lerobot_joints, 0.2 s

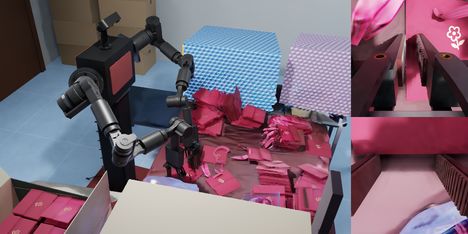R joints -49 48 51 -98 66 92 -8, 421 -274 9, 0 -1 -100, 93 -37 0, 63. L joints 3 100 0 -47 -75 54 -68, 487 -146 21, 26 -28 -92, -36 -92 18, 13. Camera 866 -1473 1280, -28 77 -56, 94 34 0
{"right_j1.pos": -48.5, "right_j2.pos": 47.7, "right_j3.pos": 51.1, "right_j4.pos": -98.1, "right_j5.pos": 65.7, "right_j6.pos": 92.0, "right_j7.pos": -8.3, "right_grip.pos": 73, "left_j1.pos": 2.8, "left_j2.pos": 100.0, "left_j3.pos": 0.4, "left_j4.pos": -47.3, "left_j5.pos": -75.4, "left_j6.pos": 53.8, "left_j7.pos": -67.6, "left_grip.pos": 15}

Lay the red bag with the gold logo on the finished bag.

{"right_j1.pos": -48.3, "right_j2.pos": 47.3, "right_j3.pos": 51.3, "right_j4.pos": -98.6, "right_j5.pos": 66.0, "right_j6.pos": 92.2, "right_j7.pos": -8.5, "right_grip.pos": 74, "left_j1.pos": 2.4, "left_j2.pos": 99.8, "left_j3.pos": 0.0, "left_j4.pos": -47.9, "left_j5.pos": -75.7, "left_j6.pos": 53.8, "left_j7.pos": -67.6, "left_grip.pos": 13}
